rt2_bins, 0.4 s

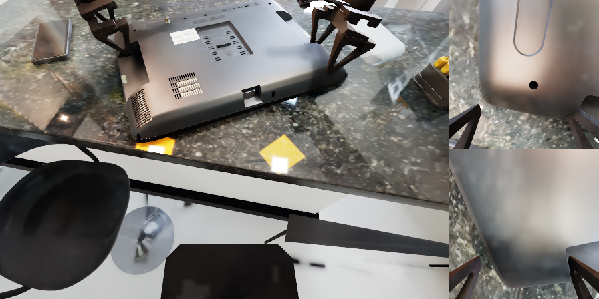R 598 -180 45, -16 21 -97, 99 5 -15, 100. L 673 271 42, 16 -8 -98, -86 -50 -10, 100. Base. Camera 218 24 308, 50 0 -87, 0 -100 0

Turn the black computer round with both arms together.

0 125 129 128 128 128 128 3 123 120 121 126 131 119 2 128 128 128
